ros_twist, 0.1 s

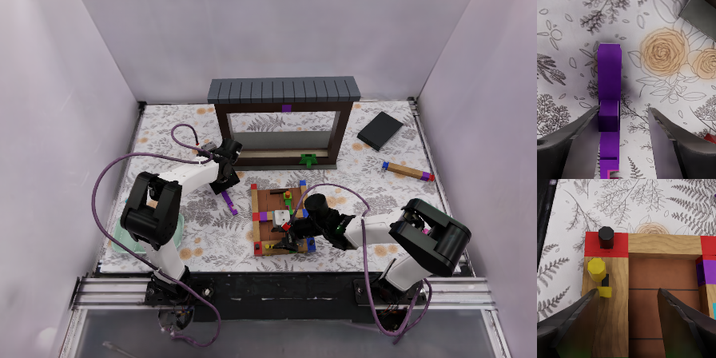R 150 25 51, -4 91 -41, 99 8 8, 48. L 347 196 33, 43 21 -88, 53 -85 5, 39. Camera -179 23 949, 51 2 -86, 0 -100 -2

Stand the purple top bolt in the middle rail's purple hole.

right_twist: {linear: {x: 0.000, y: 0.000, z: 0.000}, angular: {x: 0.00, y: 0.00, z: 0.00}}
right_gripper: {position: 0.047}
left_twist: {linear: {x: 0.000, y: 0.000, z: 0.000}, angular: {x: 0.00, y: 0.00, z: 0.00}}
left_gripper: {position: 0.040}
